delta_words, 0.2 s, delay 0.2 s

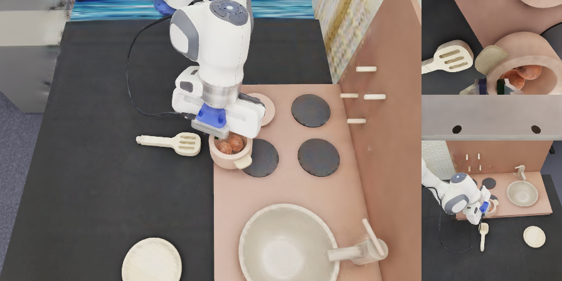R -2 651 346, -10 94 -34, 91 -5 -41, 14. Camera 749, -1 89 45, 100 1 0

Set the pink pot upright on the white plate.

R down 5 near 6 tipaway 0 close 14
